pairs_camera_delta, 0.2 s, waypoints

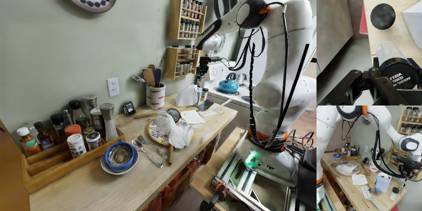R 368 -243 1093, -4 88 46, -82 24 -52, 46. Camera 473, 4 -88 -46

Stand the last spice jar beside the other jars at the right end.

position x=-1 y=+16 z=+6 rotation rx=+0.0 ry=+0.1 rz=+0.0 grip=-40
